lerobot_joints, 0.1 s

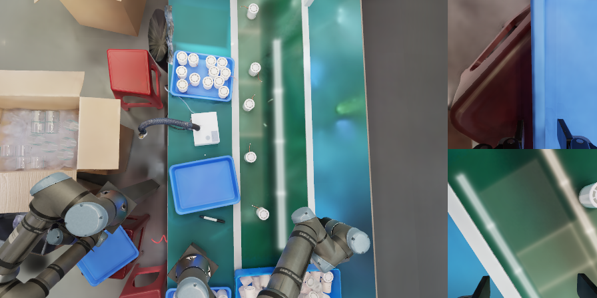R joints -108 -116 -107 -48 90 153, 506 -529 216, 0 0 -100, -17 99 0, 87. L joints -270 -188 -110 35 112 198, -366 259 -272, -11 -38 -92, -27 -88 40, 37. Camera 377 51 1242, 12 -5 -99, 62 -78 12
{"right_j1.pos": -107.7, "right_j2.pos": -115.9, "right_j3.pos": -106.6, "right_j4.pos": -47.5, "right_j5.pos": 90.2, "right_j6.pos": 152.5, "right_grip.pos": 100, "left_j1.pos": -269.9, "left_j2.pos": -187.5, "left_j3.pos": -110.3, "left_j4.pos": 35.1, "left_j5.pos": 112.2, "left_j6.pos": 198.1, "left_grip.pos": 42}

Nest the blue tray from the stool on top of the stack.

{"right_j1.pos": -107.7, "right_j2.pos": -115.9, "right_j3.pos": -106.6, "right_j4.pos": -47.5, "right_j5.pos": 90.2, "right_j6.pos": 152.5, "right_grip.pos": 100, "left_j1.pos": -269.8, "left_j2.pos": -187.5, "left_j3.pos": -110.3, "left_j4.pos": 35.1, "left_j5.pos": 112.2, "left_j6.pos": 198.1, "left_grip.pos": 0}
